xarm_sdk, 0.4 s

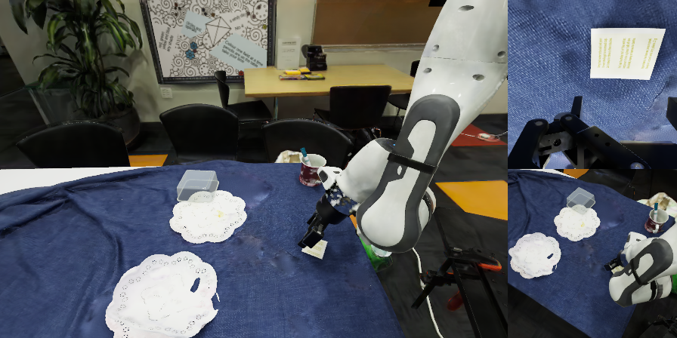R 525 -140 41, 40 -4 -92, 13 99 1, 82. Camera 507 347 588, 27 -78 -57, -95 -32 -1
arm.set_servo_cartesian([525.2, -140.0, 41.0, 179.3, 23.4, 172.2])
arm.set_gripper_position(793)

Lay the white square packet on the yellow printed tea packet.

arm.set_servo_cartesian([504.5, -139.4, 45.6, 180.0, 22.0, 173.6])
arm.set_gripper_position(794)
